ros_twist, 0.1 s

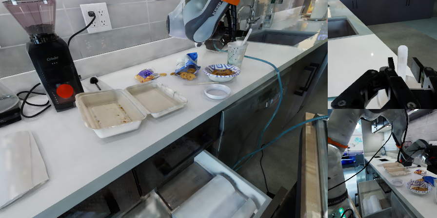R 423 -363 156, -62 -76 -19, -78 63 0, 27. Camera 239 466 301, 52 -65 -56, -81 -58 -8

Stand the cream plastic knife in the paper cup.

twist: {linear: {x: 0.069, y: 0.085, z: 0.045}, angular: {x: 0.03, y: -0.03, z: -0.01}}
gripper: {position: 0.028}
